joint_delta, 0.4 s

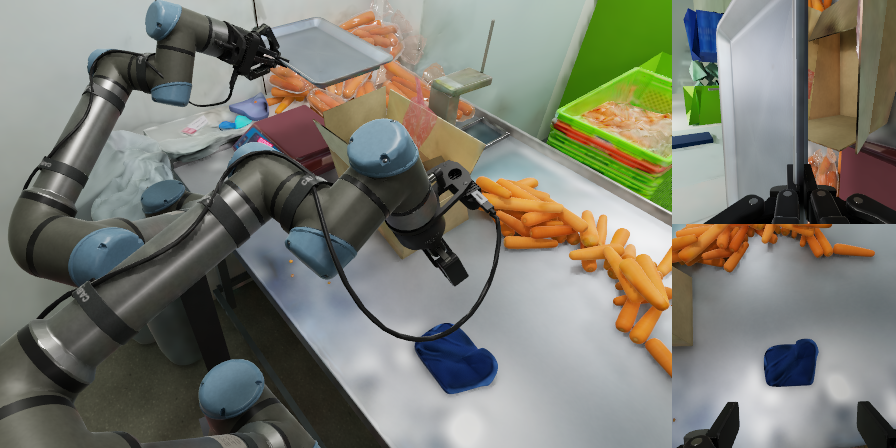R joints -73 -55 -110 -78 84 15, 376 -357 418, 48 1 -88, 0 -100 -2, 88. L joints -44 -32 -122 -61 60 110, 358 286 509, 85 13 -51, -50 -8 -86, 7. Camera -12 -742 991, 33 65 -69, 89 -45 0

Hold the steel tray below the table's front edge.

L004384596567923234493
